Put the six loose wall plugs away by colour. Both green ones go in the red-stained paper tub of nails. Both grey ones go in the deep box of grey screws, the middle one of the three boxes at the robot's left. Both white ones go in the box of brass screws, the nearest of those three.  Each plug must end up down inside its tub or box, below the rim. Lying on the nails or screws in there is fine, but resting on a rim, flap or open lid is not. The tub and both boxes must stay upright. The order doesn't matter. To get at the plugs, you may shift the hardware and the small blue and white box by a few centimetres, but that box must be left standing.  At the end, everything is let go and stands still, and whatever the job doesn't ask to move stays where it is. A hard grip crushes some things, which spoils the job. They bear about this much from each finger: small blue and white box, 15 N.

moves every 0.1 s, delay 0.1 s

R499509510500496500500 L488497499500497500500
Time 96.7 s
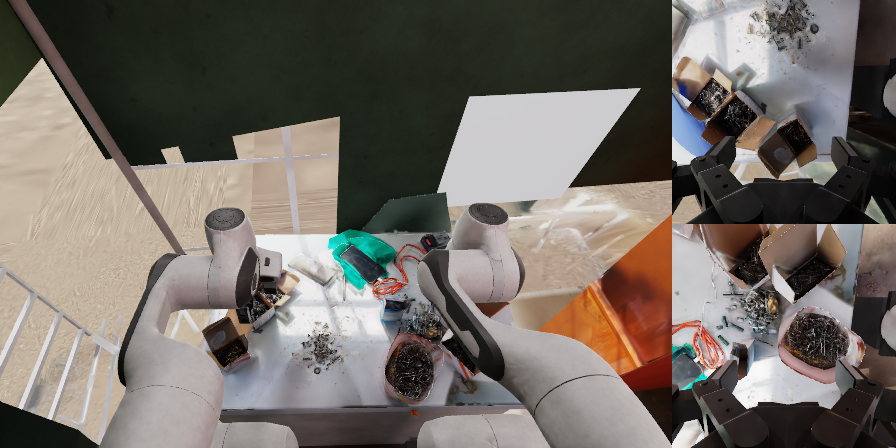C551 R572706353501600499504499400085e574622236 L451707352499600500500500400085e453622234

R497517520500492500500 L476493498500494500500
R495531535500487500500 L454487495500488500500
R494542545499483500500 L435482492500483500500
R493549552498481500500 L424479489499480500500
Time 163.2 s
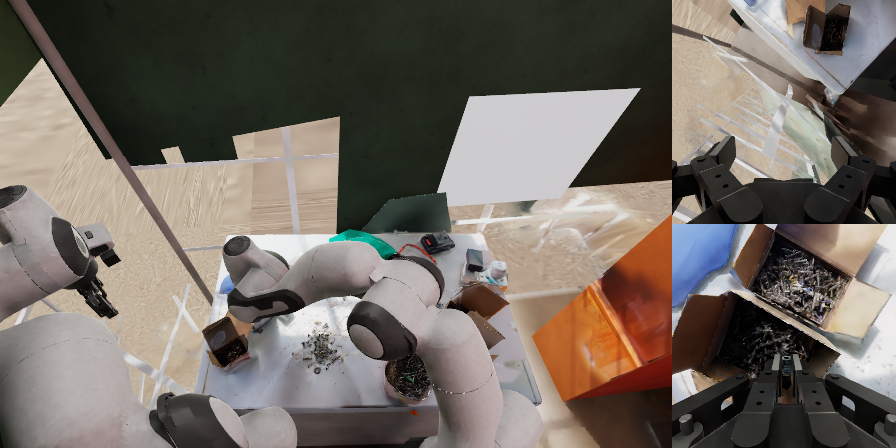C551 R443766379501600500597499474009e530646321 L374686343501600500565499424085e452615252

R492509504500500501514
R492507505501500501514
R492506505501500501505
R492491505
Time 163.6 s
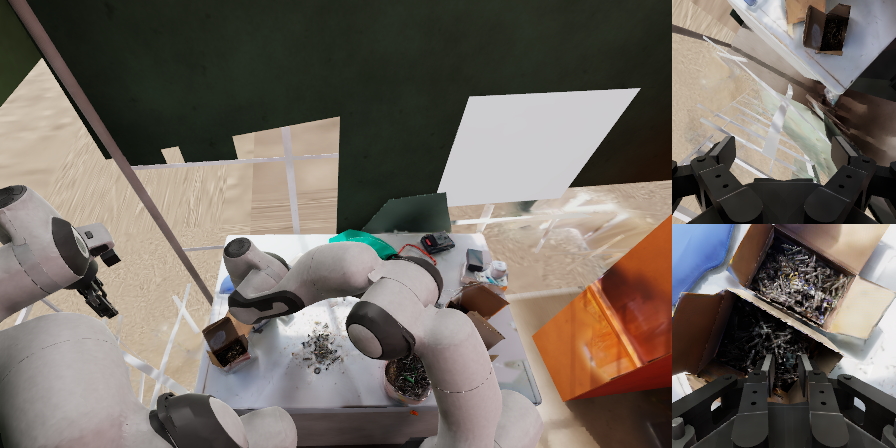C551 R443767379501600500597499474023e530647322 L374686343501600500565499424085e452615252

R493477504
R498451504500500501506
R505428502499500500506
R533430502
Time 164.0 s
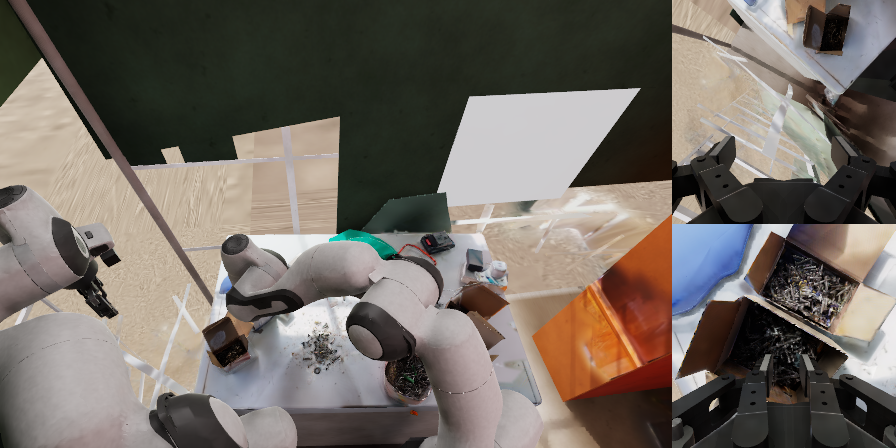C551 R441762381500600502597501474027e531645321 L374686343501600500565499424085e452615252

R558440503496500500500
R583465504495500500500
R598486503494499500500
R602498500493499501500
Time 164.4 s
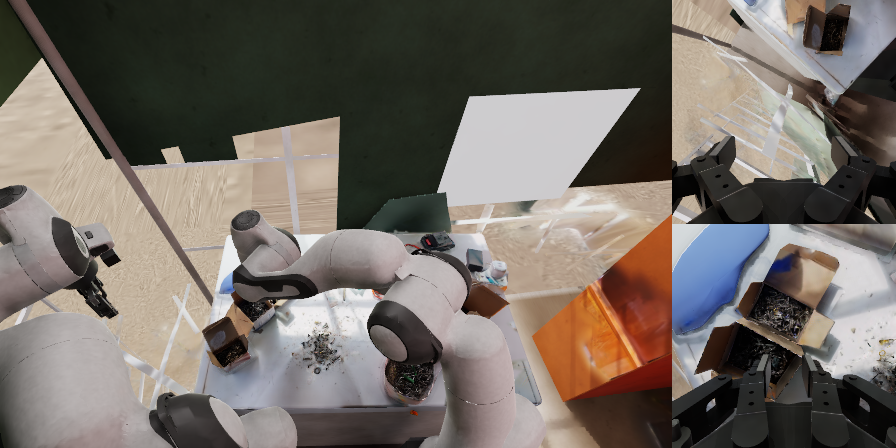C551 R458745387501600502596500472029e541634316 L374686343501600500565499424085e452615252

R599502499494498502500
R595500498495498503500
R593498499497498503500
R592496499497498503500
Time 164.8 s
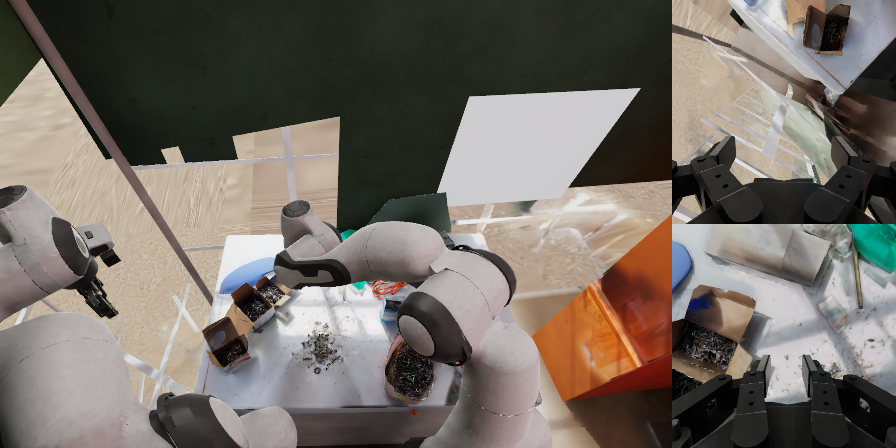C551 R488747392501600497596498471029e552627313 L374686343501600500565499424085e452615252

R591496500498499503500
R591496501498499503500
R589497502498499504500
R589498500498498504500
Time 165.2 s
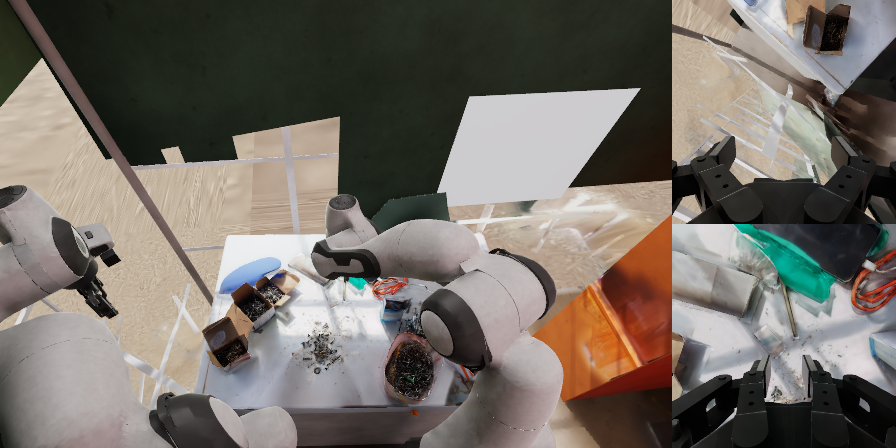C551 R513747396501600495596498471029e560623309 L374686343501600500565499424085e452615252

R588500499498498504500
R586502493498498504500
R585505488498499504500
R581510480498499504500
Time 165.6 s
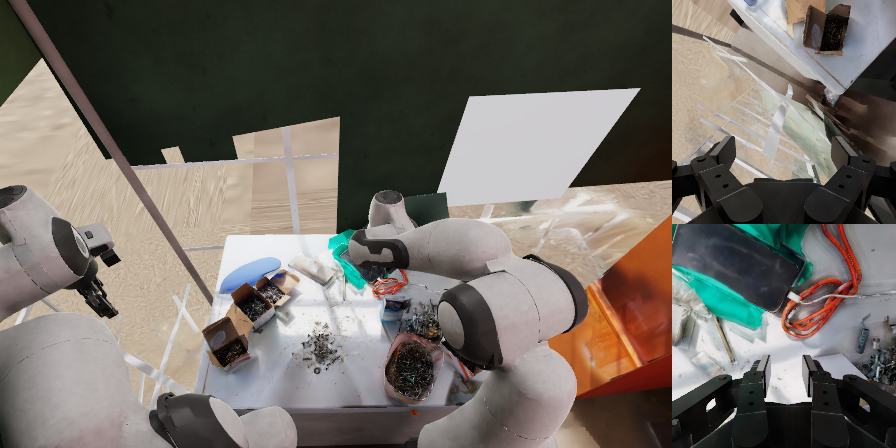C551 R545749398500600492595497470029e568621306 L374686343501600500565499424085e452615252

R577515474498498504500
R559527473499498504500
R542538474499498504500
R520542479500498503500
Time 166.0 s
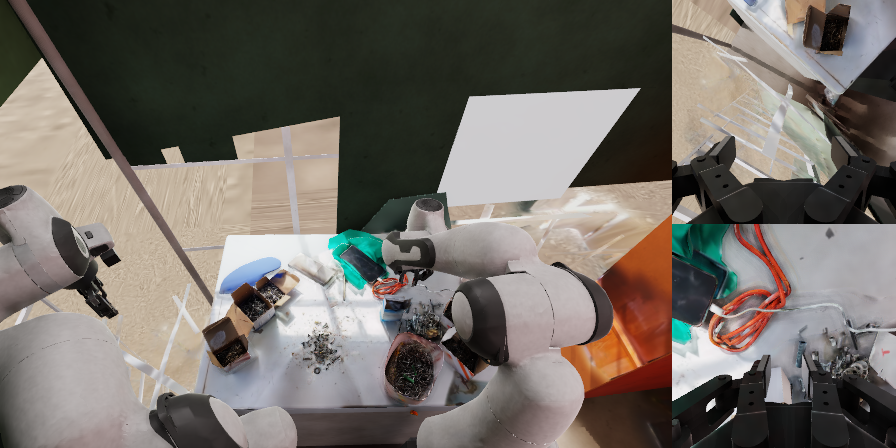C551 R568755393499600490595498469029e572621306 L374686343501600500565499424085e452615252

R506544485500498503500
R498537492500498503500
R496528497500498503500
R497517500500498503500
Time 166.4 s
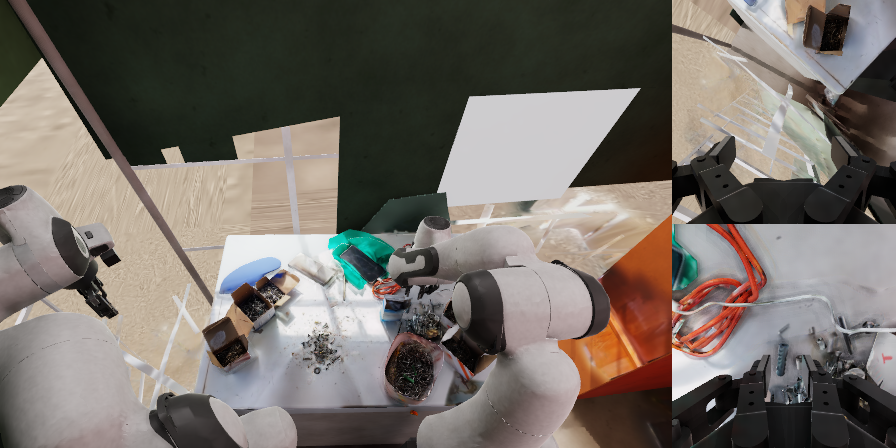C551 R570765389499600490595498469029e574622309 L374686343501600500565499424085e452615252

R498508501500498502500
R498503501500498502500
R498501502500498502500
R498501502
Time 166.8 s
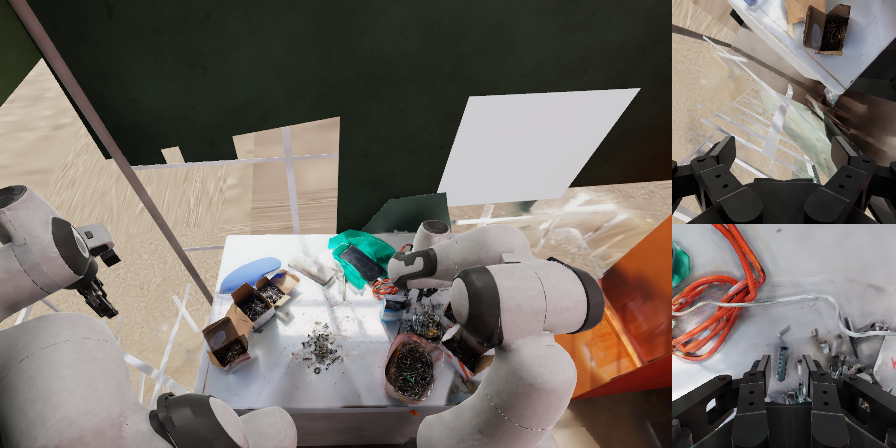C551 R570768388499599490595498469029e574624312 L374686343501600500565499424085e452615252

R498501502
R498501502
R498501502
R499501502
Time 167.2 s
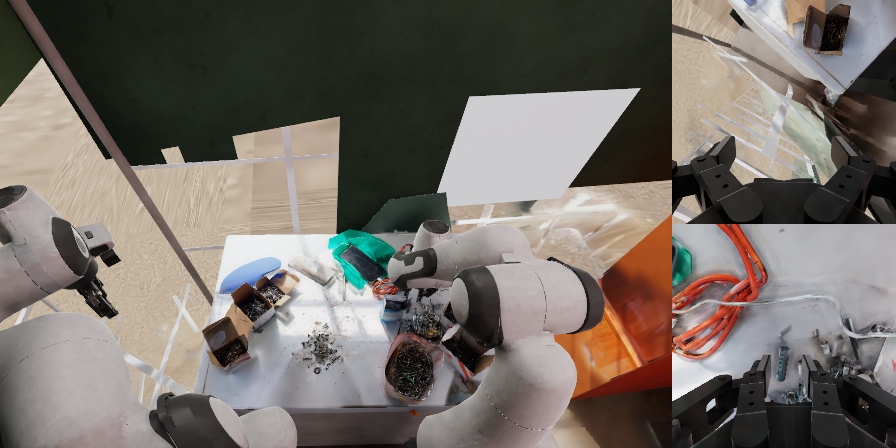C551 R569768388498599490596499471029e574624312 L374686343501600500565499424085e452615252

R499501501
hold
hold
hold
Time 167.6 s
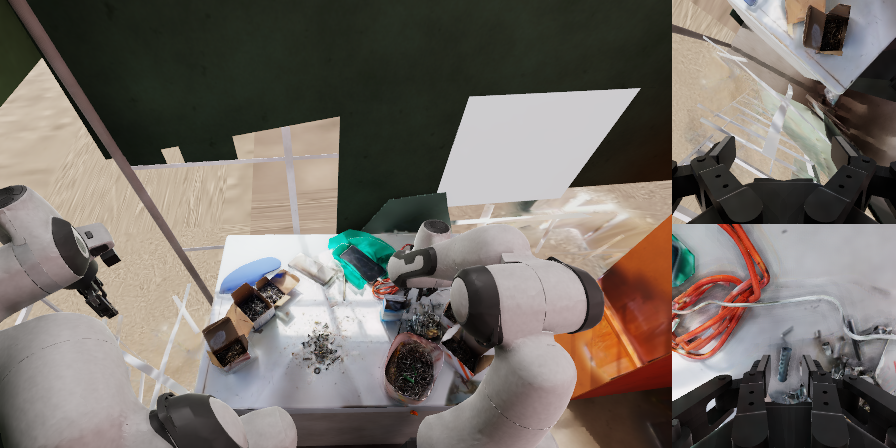C551 R569768389497599490596500471029e574624312 L374686343501600500565499424085e452615252

hold
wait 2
R500504501
R500508501
R500508501
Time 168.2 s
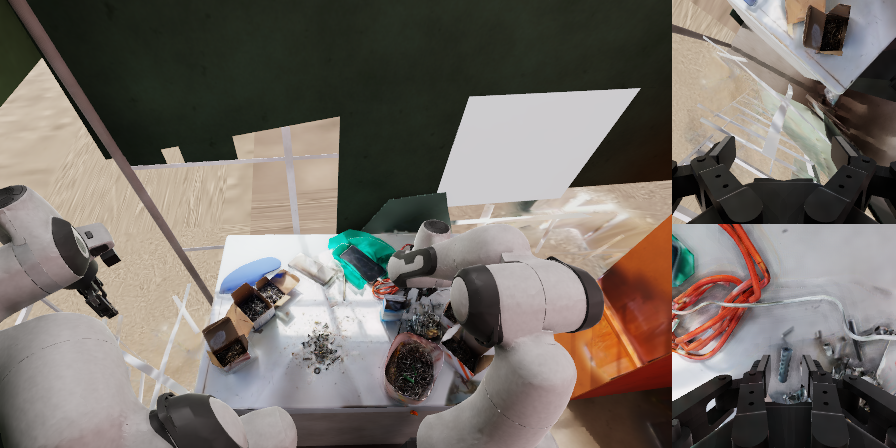C551 R569769389497599490596500471029e574624313 L374686343501600500565499424085e452615252

R500510501
R500511501
R500511501
R500511500
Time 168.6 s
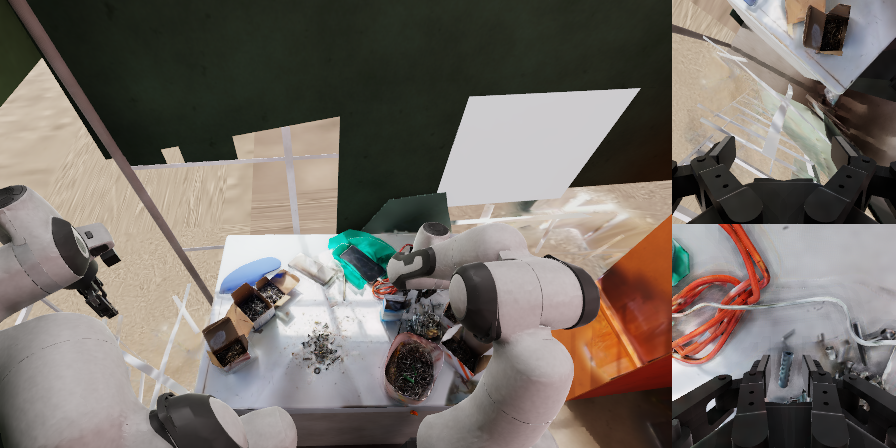C551 R569772389497599490596500471029e574625315 L374686343501600500565499424085e452615252

R500511500
R501509500
R501508500
R501509500
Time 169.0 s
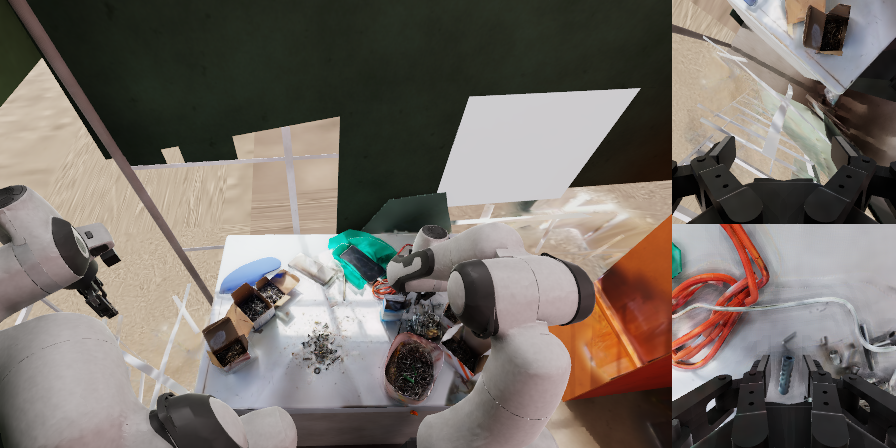C551 R569775389496599490596500471029e574627317 L374686343501600500565499424085e452615252

R501508500
R501507499
R501506499
R501504500
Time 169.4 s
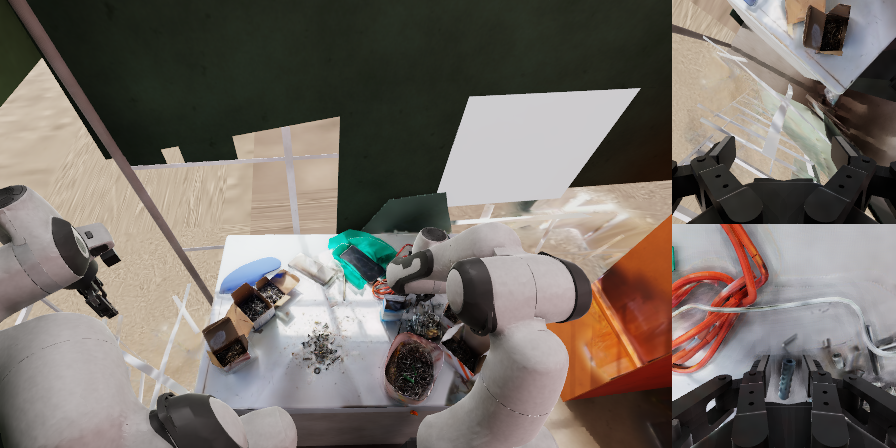C551 R569777388496599490596501471029e575628318 L374686343501600500565499424085e452615252

R501502500
R502501500
R502501500
R502501500
R502501500
R502501500
R502501500
R502501500
R502501500500500499471
R502501500500500499471
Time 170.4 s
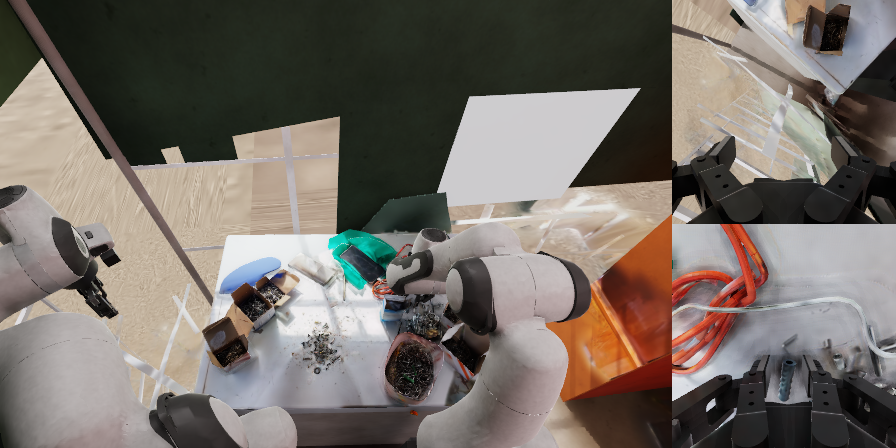C551 R569777388496599489596501471025e575628318 L374686343501600500565499424085e452615252

R500501500500499499475
R496502501501498499485
R495502501501498499489
R496502500501499499489
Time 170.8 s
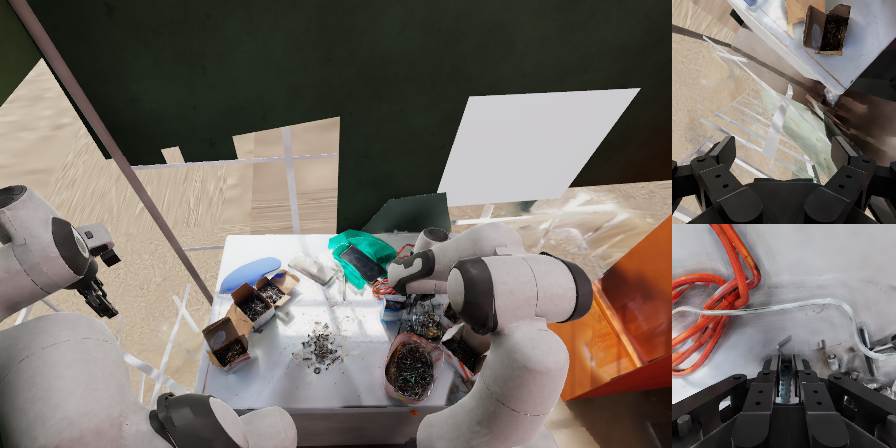C551 R570777388496599490595501470011e575628318 L374686343501600500565499424085e452615252

R498502500500499499489
R499502499
R499502499
R499502499
R499502499
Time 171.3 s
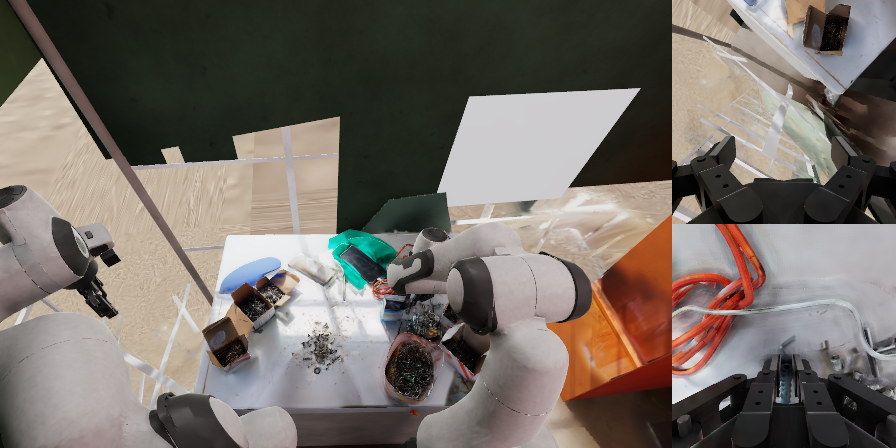C551 R569777389496599490596501471011e575628318 L374686343501600500565499424085e452615252

R500502499
R500502499
R500502499
R500502499
R500493500
R500484500
R501464502
R503444503
R505425502
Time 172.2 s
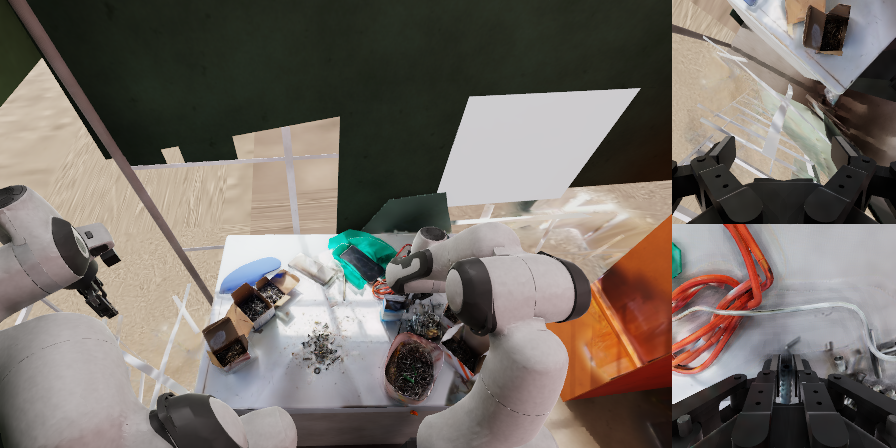C551 R568775390497599490596500472011e574627317 L374686343501600500565499424085e452615252

R506414501
R506409498
R505410496
R491416493499503501490
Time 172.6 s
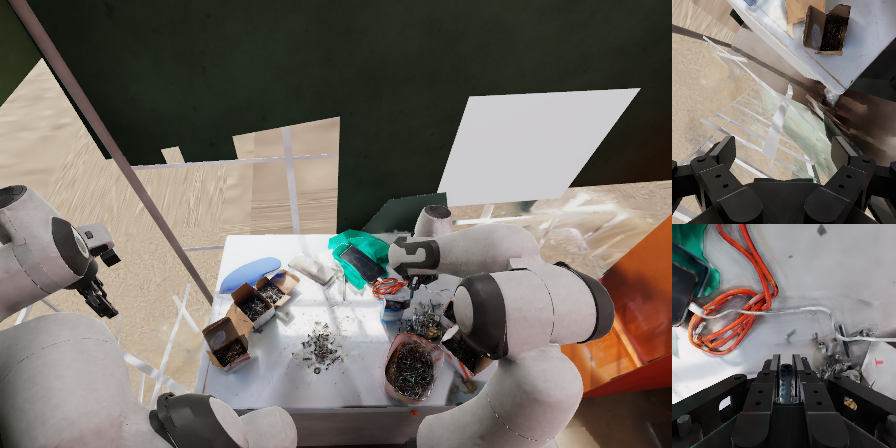C551 R569752394498600491596499473011e573620304 L374686343501600500565499424085e452615252

R478422491499505501490
R452450488500507501490
R431475487500510500490
R417497485500512500490
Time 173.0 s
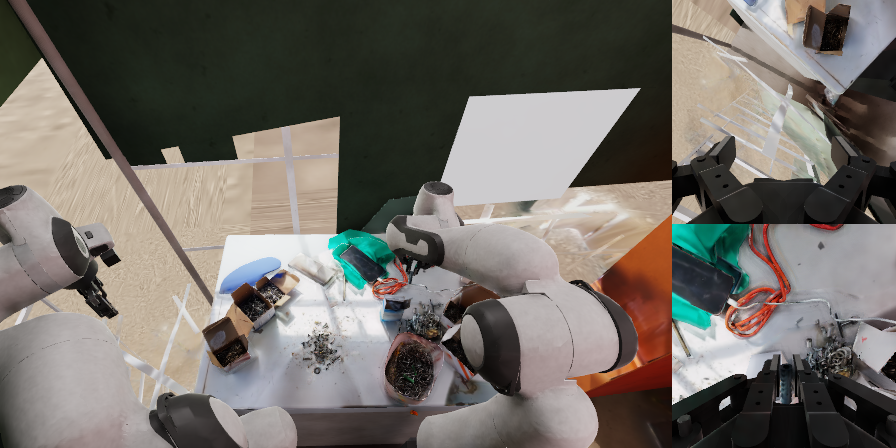C551 R561735394498600493596500471011e571617295 L374686343501600500565499424085e452615252

R413510485499513500490
R415515488500513500490
R419517492500514500490
R420517496501514500490
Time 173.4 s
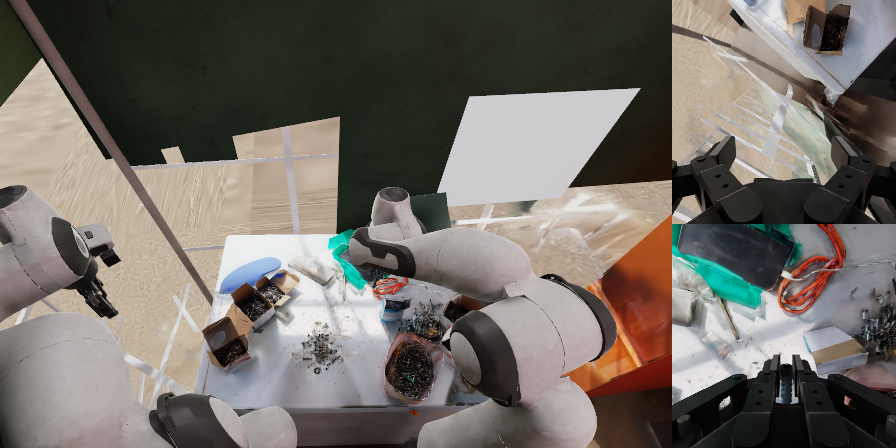C551 R533738390498600493593499462011e566617295 L374686343501600500565499424085e452615252

R420516500501514499490
R420516503501513498490
R420516504501513498490
R419516506501513498490
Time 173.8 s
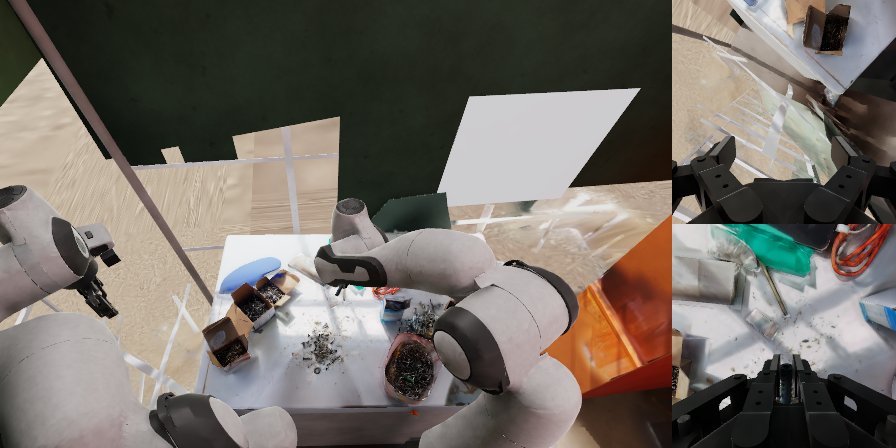C551 R507743386498600495588500453011e560620302 L374686343501600500565499424085e452615252

R419517507502513498490
R418517508502513498490
R417517509502513498490
R418516509501513499490
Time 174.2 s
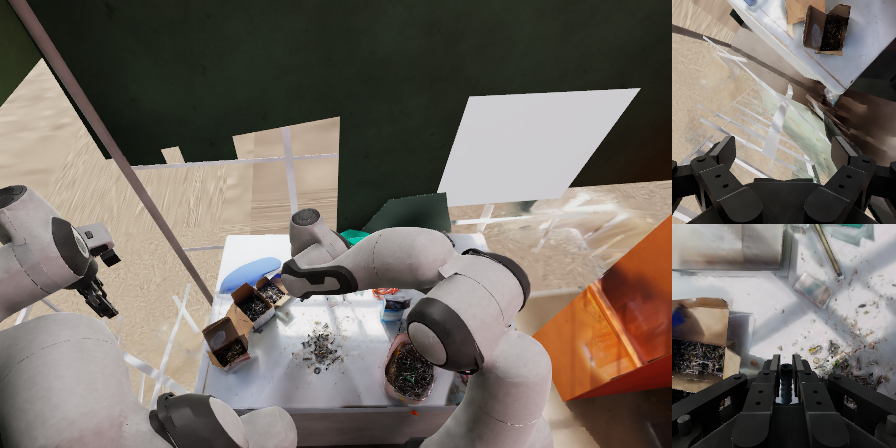C551 R481748384498600497583500444011e551627311 L374686343501600500565499424085e452615252

R419516510501513498490
R428514511501512498490
R436513513501511497490
R449509514501510497490
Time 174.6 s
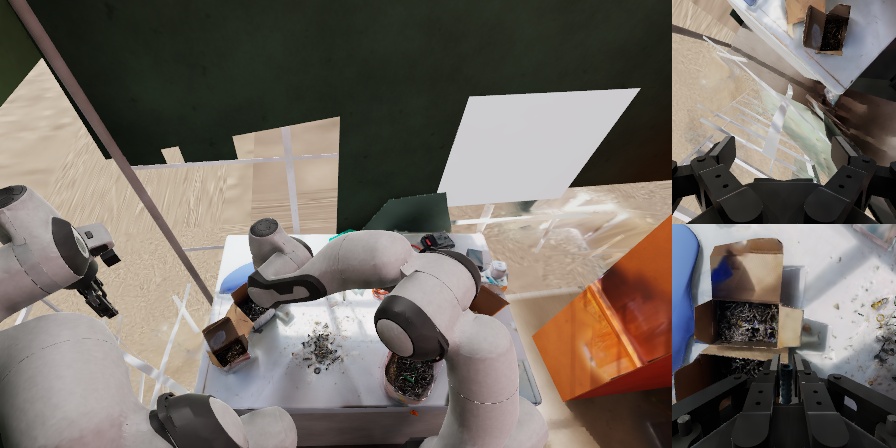C551 R455754383497600499577502437011e540636318 L374686343501600500565499424085e452615252

R460506514501509496490
R474502514501507496490
R484499514501506496490
R494496513501505497490
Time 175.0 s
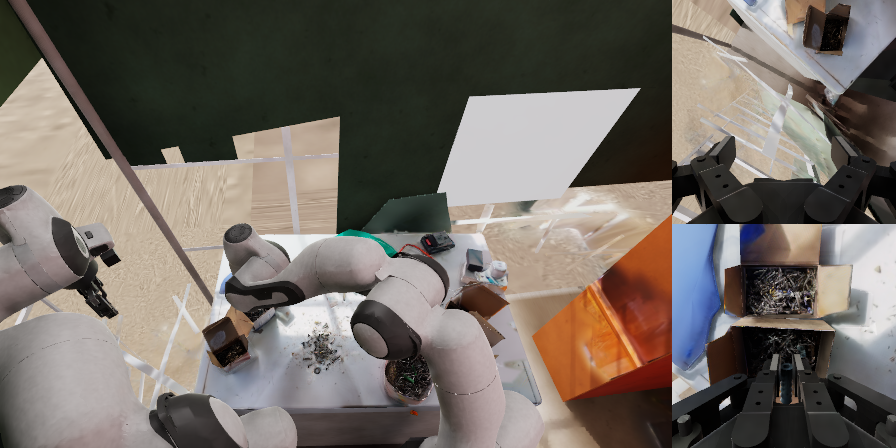C551 R441758382497600499574501432011e531645321 L374686343501600500565499424085e452615252

R501494512501504497490
R506493511501503497490
R508492509500503497490
R508492508500503497490
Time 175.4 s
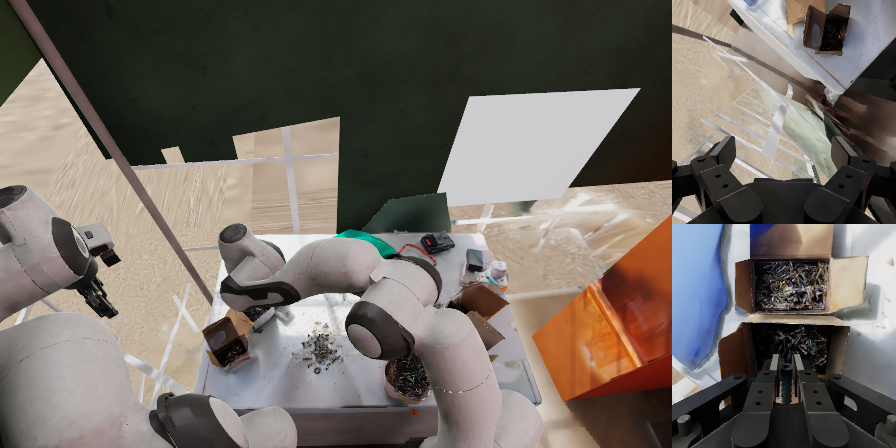C551 R438759384497600499573502431011e529647322 L374686343501600500565499424085e452615252

R508492507500503497490
R506492507501502498490
R504494504
R503497501
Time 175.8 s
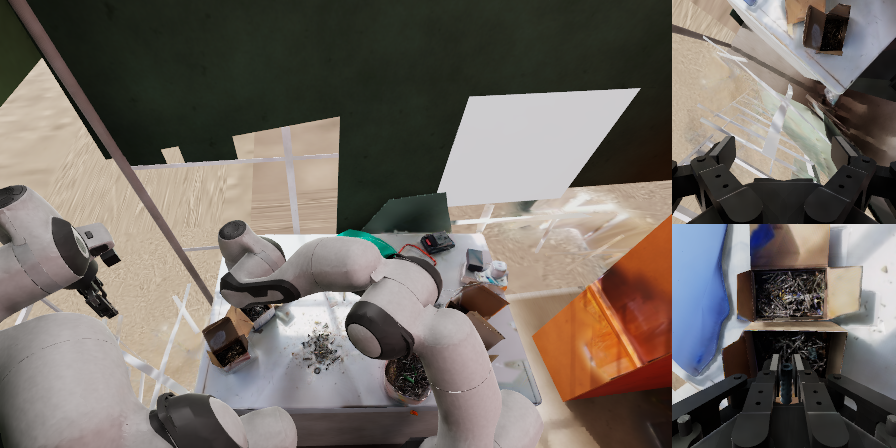C551 R440758386499600500571500430011e529647322 L374686343501600500565499424085e452615252

R502498499
R502499499
R502499499
R502499499
R502499499
R502499499
R502499499
R502499499
R502499499
R501499499
R501499498
R501499498
hold
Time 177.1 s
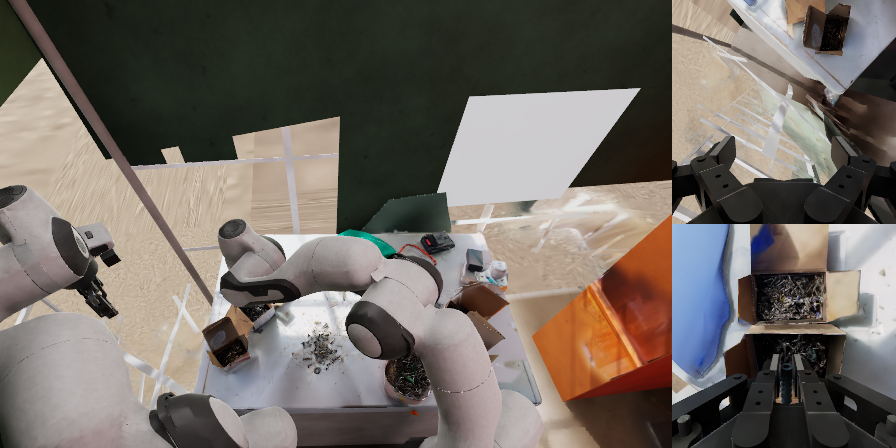C551 R440757386500600500571500430011e530647322 L374686343501600500565499424085e452615252

hold
hold
hold
hold
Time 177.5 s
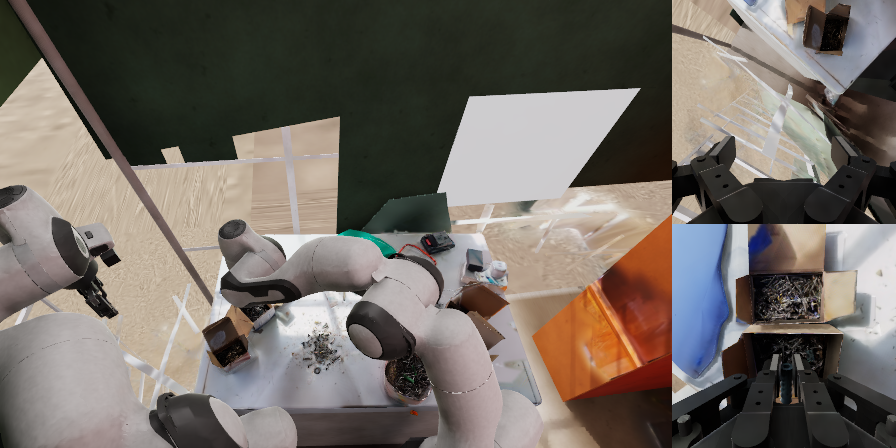C551 R441757385500600500571500430011e530647322 L374686343501600500565499424085e452615252

R499507501
R499513501
R498519501
R497525502
R496527503
R495527504
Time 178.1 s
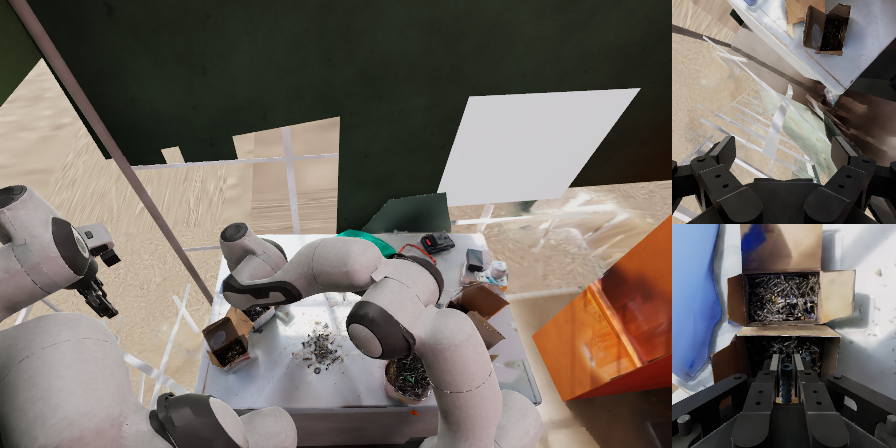C551 R442760385501600500571499430011e530647322 L374686343501600500565499424085e452615252

R494523505
R493518505
R493513506501501501516
R493509506501501501516
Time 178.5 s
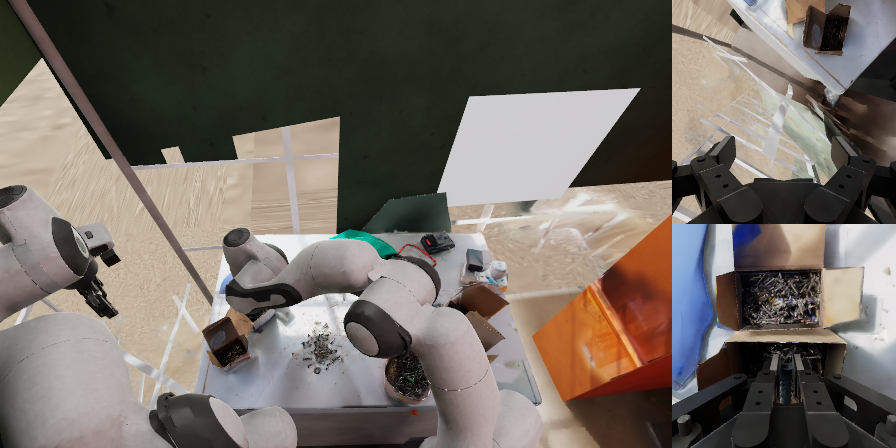C551 R442765384501600499572499430011e529649323 L374686343501600500565499424085e452615252

R493507506501501501516
R492506505501501501507
R492493505
R493480505
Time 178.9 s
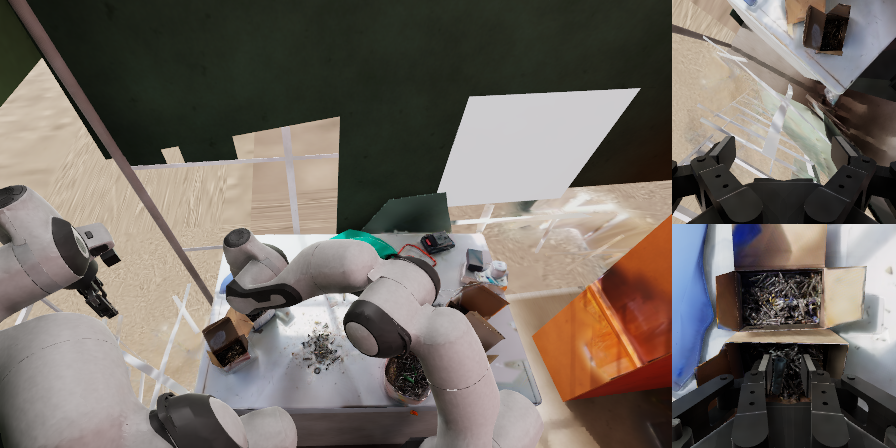C551 R442765385500600499571499430027e529649323 L374686343501600500565499424085e452615252

R498456505
R505434504500500500500
R531436504498498500500
R554446505496496500500
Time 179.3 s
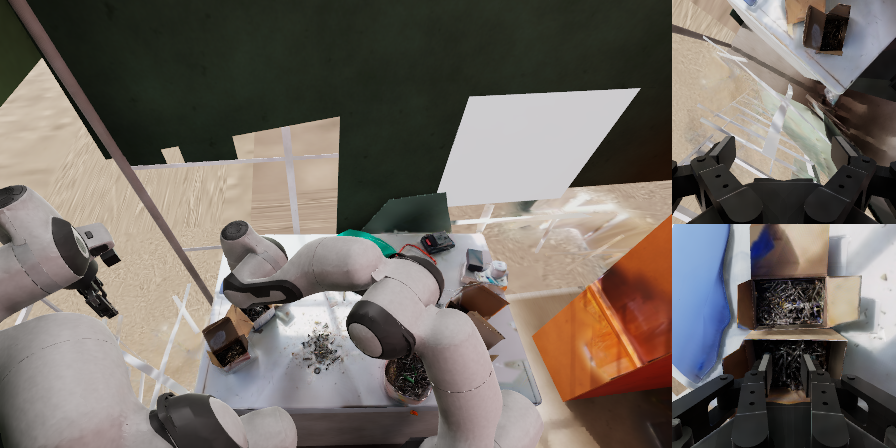C551 R442752388500600502571502430027e533644321 L374686343501600500565499424085e452615252

R576469505494494501500
R589488503493493501500
R592499501493493502500
R589502499494492503500
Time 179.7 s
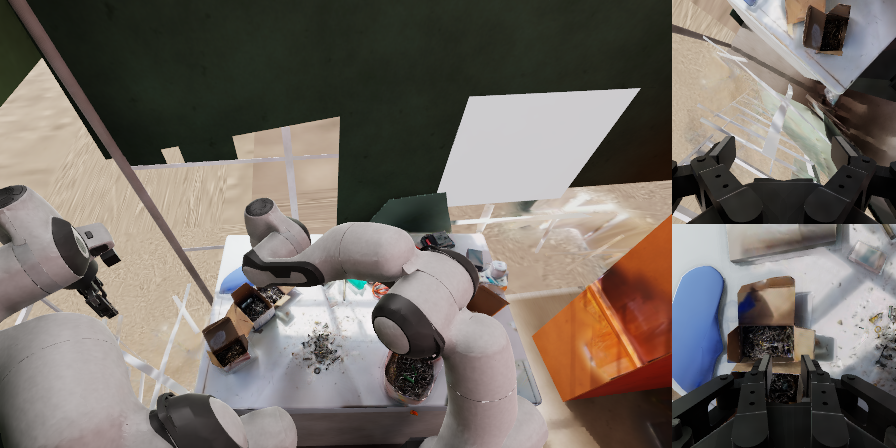C551 R466745394501600499574498433027e543635318 L374686343501600500565499424085e452615252

R585500499496492504500
R582498499496492505500
R581496500497492505500
R581495501497492505500
